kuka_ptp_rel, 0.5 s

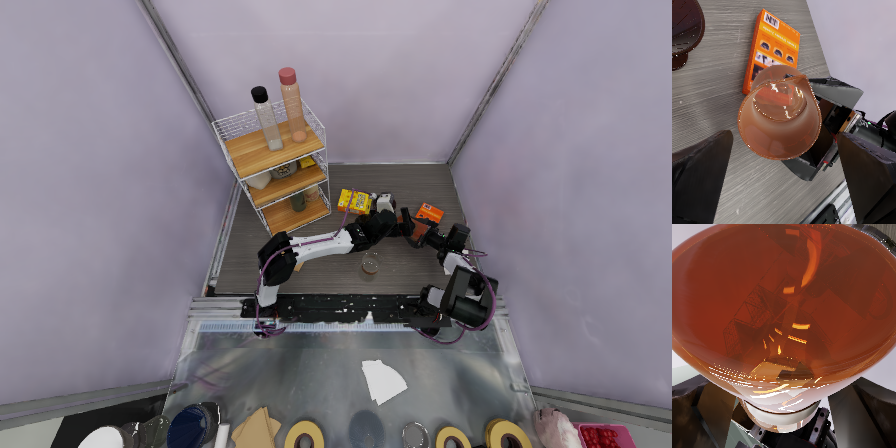R joints -24 70 19 15 -61 107, 287 -251 143, 71 64 -29, -65 44 -62, 68. L joints -66 111 88 -1 -20 -49, 267 -208 193, 66 -64 -40, -34 -73 59, 85. Camera -155 16 951, 49 2 -87, 0 -100 -2

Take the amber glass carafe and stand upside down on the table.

R: PTP_REL {A1 1.50, A2 13.69, A3 13.38, A4 12.91, A5 11.68, A6 -17.03}
R: GRIP(27.3)
L: PTP_REL {A1 -3.61, A2 -7.24, A3 2.25, A4 -26.25, A5 8.78, A6 15.99}
L: GRIP(85.9)
